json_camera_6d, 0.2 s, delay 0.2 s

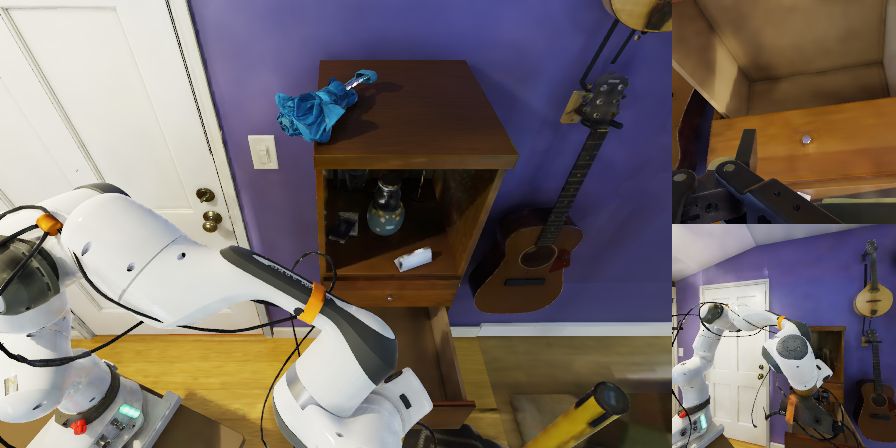R 86 300 739, 17 8 98, -97 -18 18, 87. Camera 401, 0 -69 -72
{"arm": {"position": [0.086, 0.300, 0.739], "rotation": [-0.196, 0.980, -0.043, -0.965, -0.185, 0.184], "gripper": 0.087}}

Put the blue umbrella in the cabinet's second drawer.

{"arm": {"position": [0.042, 0.197, 0.667], "rotation": [-0.241, 0.970, -0.039, -0.950, -0.227, 0.216], "gripper": 0.087}}
